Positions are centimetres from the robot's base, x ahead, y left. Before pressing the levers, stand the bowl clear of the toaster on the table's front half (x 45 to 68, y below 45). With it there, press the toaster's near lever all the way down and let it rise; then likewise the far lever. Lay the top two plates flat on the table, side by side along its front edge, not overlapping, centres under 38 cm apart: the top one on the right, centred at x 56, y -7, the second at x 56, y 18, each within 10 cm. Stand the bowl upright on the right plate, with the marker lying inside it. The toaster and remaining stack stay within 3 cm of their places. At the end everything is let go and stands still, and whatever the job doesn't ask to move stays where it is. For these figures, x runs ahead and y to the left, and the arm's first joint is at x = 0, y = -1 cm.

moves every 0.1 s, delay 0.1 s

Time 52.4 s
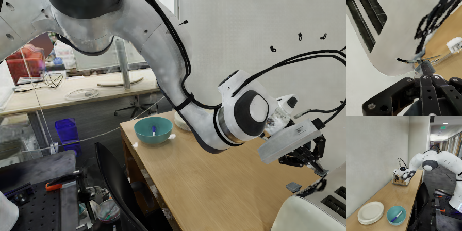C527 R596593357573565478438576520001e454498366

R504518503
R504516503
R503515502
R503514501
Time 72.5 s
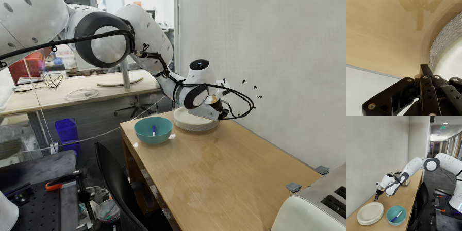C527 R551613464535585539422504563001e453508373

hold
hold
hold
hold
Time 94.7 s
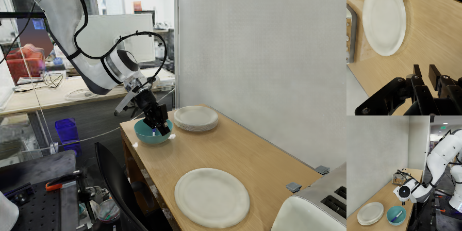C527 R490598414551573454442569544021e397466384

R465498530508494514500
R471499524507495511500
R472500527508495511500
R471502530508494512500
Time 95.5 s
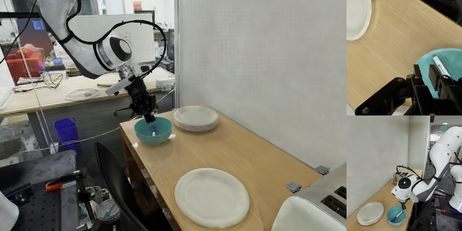C527 R475595431538587470424548544021e400459377

R471507539510493513500
R477506531508495510500
R480506529507495509500
R481507527507496508500
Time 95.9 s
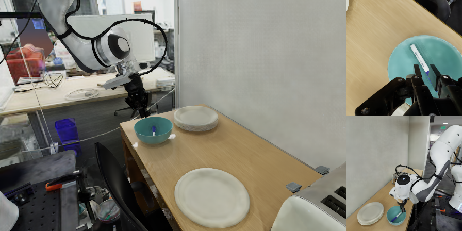C527 R468594440530593479417536543021e401459375

R481508526507496508500
R482508523506496507500
R484508519505497506500
R487509516504498505500
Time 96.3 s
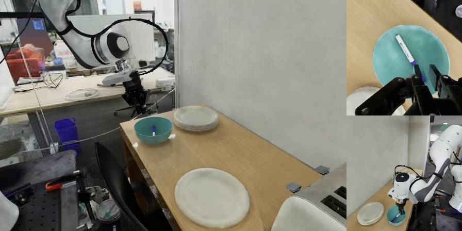C527 R463594447524596485413528541021e402459375

R489509513504498504500
R490509512504499503500
R490510511503499503500
R490510511503499504500
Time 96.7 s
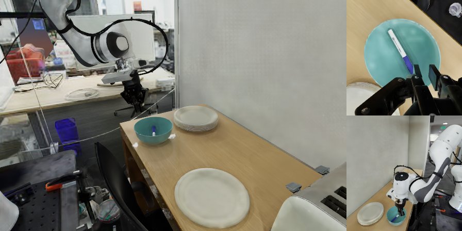C527 R461593450521597488411524539021e403459375

R490510512503499504500
R492510509503499503500
R494510507
R495511505
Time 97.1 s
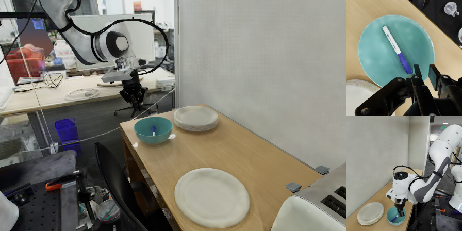C527 R459593452519598490410521538021e404459374

R495511504
R495511504
R495511504
R496511502
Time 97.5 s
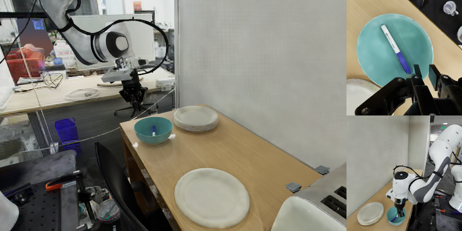C527 R459593453518598491410520538021e404459375

R498510501
R499509499
R500506499
R500502499
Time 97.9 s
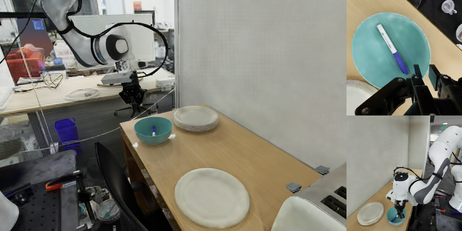C527 R458595454518598491410520539021e404460376

hold
R500498500
R500498500
R500498500
R500498500
R500498500
R500498500
R500498500
R500498500
R500498500
R500498500
R500498500
hold
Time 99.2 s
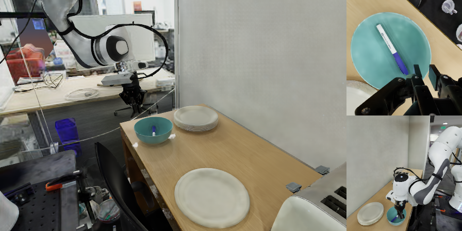C527 R458596454518598492410520539021e404460376

hold
hold
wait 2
R494513501499500500524
R489526503499500500524
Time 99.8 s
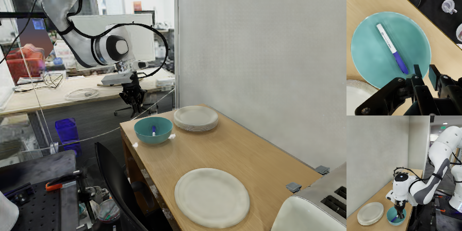C527 R458596454518598492410519539022e404460376

R488537504499500500522
R491543505500501500512
R495541505
R500536505
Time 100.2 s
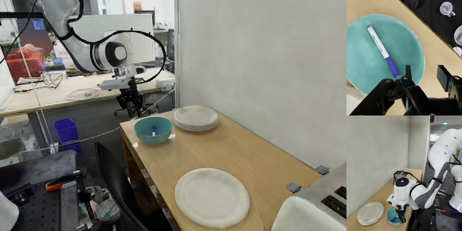C527 R455603454517598491409519537045e404462379

R503530505
R504524506
R505521507
R505516507
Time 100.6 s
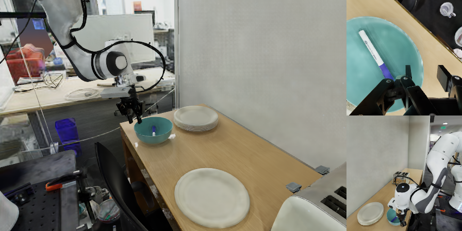C527 R455610453516598491409519537045e405466382

R505515507
R505515507
R504517507
R504518507
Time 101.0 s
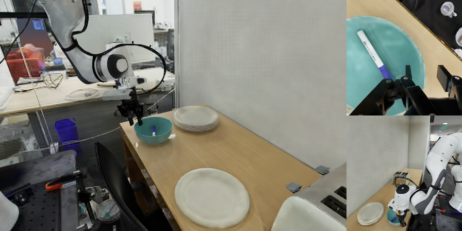C527 R455612453517598491409519537045e406467383

R504517507
R504514507
R503512508
R502510508
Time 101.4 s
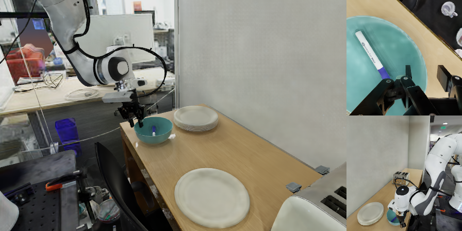C527 R456614452517598490409519537045e406469384

R502509508
R502508506
R502506504
R501503502
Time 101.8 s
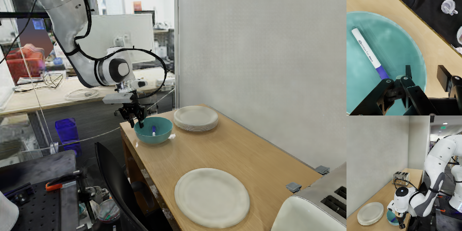C527 R456616454517598491410519539045e407470386

hold
hold
R500498499
R500498498
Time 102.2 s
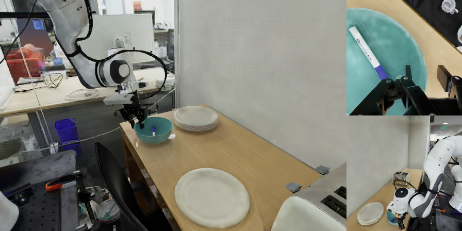C527 R456617455517598491410519539045e407471386

R500498498
R499498498
R499498498
R499498498
R499498498
R499498498
R499498498
R499498498
R499498498
R499498498
R499499498
R499499498
R499499498
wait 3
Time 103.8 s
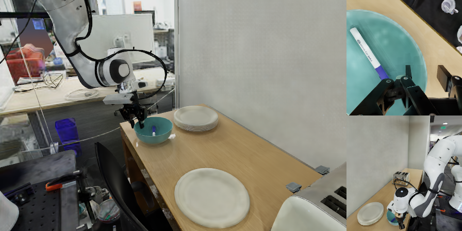C527 R456616454517598491410519539045e407471386

hold
hold
R501501500500500499460
R501501500500500499460
R501500501500500499460
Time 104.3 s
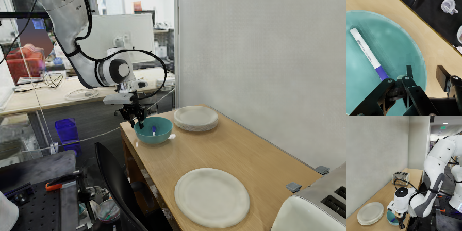C527 R456616454517598491410519539037e407471386

R501500501500500499469
R501500501500500499478
R501500501500500500488
R500501501500500500495
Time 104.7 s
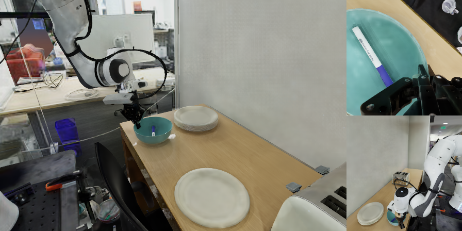C527 R456616454517598491410519539005e407471386

R500502500
R500502500
R500502500
R500502500
R500502500
R500502500
R502489496
R505475493
R513475480500502500496
